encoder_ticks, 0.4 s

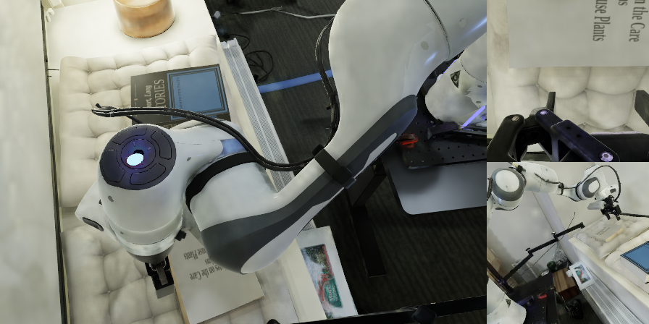R joints 36 49 -16 -74 11 132 2, 723 323 121, 18 7 -98, -29 96 1, 78. Camera 589 486 749, -6 -47 -88, -99 13 0
2456,2610,1867,1208,2175,3551,2072,78

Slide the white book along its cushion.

2445,2685,1881,1241,2190,3615,2080,78
